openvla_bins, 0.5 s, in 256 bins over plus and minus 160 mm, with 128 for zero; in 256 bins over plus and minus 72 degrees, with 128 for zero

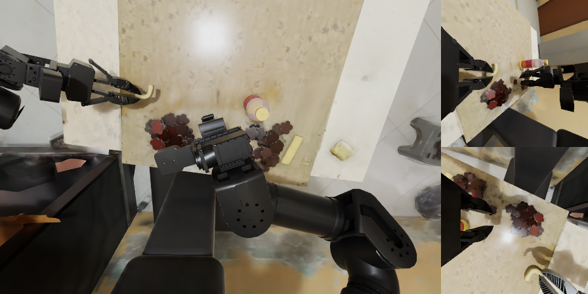R -27 -45 629, -13 -22 97, -29 -92 -24, 33. L -213 -130 587, 79 11 60, -35 89 29, 9. Camera 695, 0 31 -95

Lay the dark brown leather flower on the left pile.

141 139 141 131 129 141 133 128 128 128 128 128 128 6
